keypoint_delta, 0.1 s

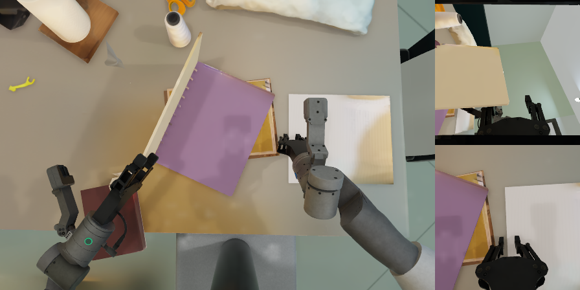R 138 842 95, -6 88 48, 100 8 -1, 23. L -163 617 31, 61 -11 78, -7 -99 -9, 59. Camera 861, -5 99 9, 100 5 0

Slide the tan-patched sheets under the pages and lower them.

R499504500504501498495500498 L500500500499496499500505500
